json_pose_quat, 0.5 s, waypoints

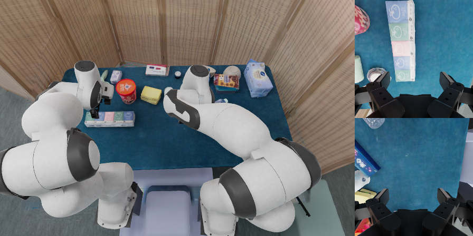R 366 -29 224, 0 18 -98, -100 -5 -1, 85. L 368 383 202, 0 15 -99, -100 -8 -1, 85. Camera -154 -42 1141, 48 3 -88, 8 -100 1
{"right": {"position": [0.366, -0.029, 0.224], "rotation": [0.064, -0.723, 0.685, 0.062], "gripper": 0.085}, "left": {"position": [0.368, 0.383, 0.202], "rotation": [0.054, -0.732, 0.677, 0.051], "gripper": 0.085}}

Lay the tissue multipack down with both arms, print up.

{"right": {"position": [0.412, 0.191, 0.137], "rotation": [0.127, -0.726, 0.660, 0.146]}, "left": {"position": [0.397, 0.472, 0.096], "rotation": [0.086, -0.739, 0.661, 0.097]}}
